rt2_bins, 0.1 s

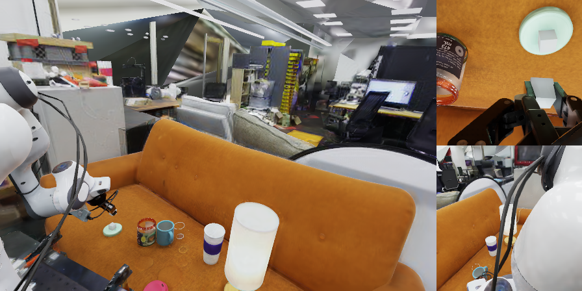R 522 297 147, 46 -4 -88, 9 100 0, 25. Camera -75 -454 820, 87 34 -34, 39 -92 7

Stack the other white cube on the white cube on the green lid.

0 128 130 125 128 128 130 255
